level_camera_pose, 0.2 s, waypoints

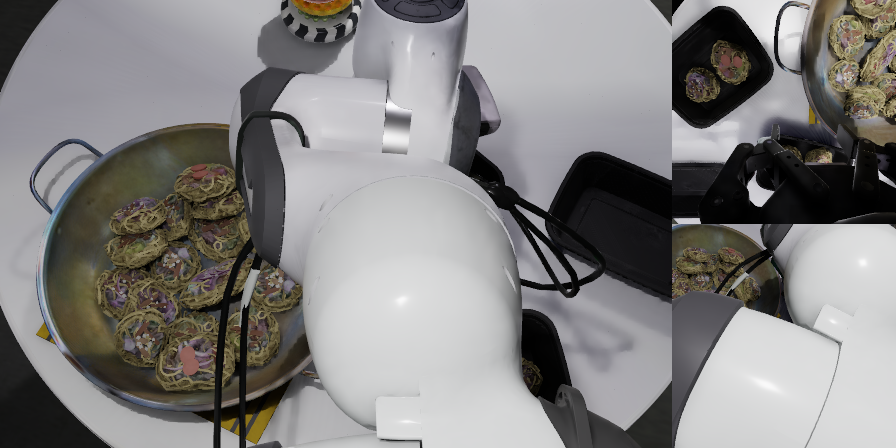R 44 950 502, -5 100 -4, -88 -2 47, 71. Camera 1105, 0 88 47, 100 0 0
R511738376495600496412498547071

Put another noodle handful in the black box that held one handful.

R507737380495600495420499560071
